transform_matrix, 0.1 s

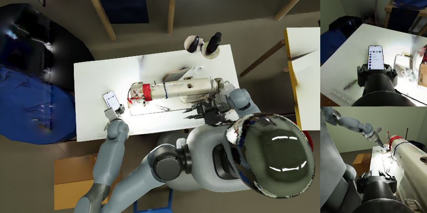R 195 76 140, -11 85 -51, 99 4 -16, 29. L 309 484 37, 55 22 -81, 37 -93 0, 76. Camera 75 217 1136, 18 -1 -98, -12 -99 -1
right matrix: 0.113 0.987 -0.115 0.195 0.523 0.039 0.851 0.076 0.845 -0.156 -0.512 0.140; gripper: 0.029
left matrix: 0.752 0.371 0.546 0.309 0.300 -0.929 0.218 0.484 0.588 -0.001 -0.809 0.037; gripper: 0.076

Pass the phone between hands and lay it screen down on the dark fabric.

right gripper: 0.030
left matrix: 0.750 0.369 0.548 0.309 0.298 -0.929 0.218 0.484 0.590 0.000 -0.808 0.038; gripper: 0.036
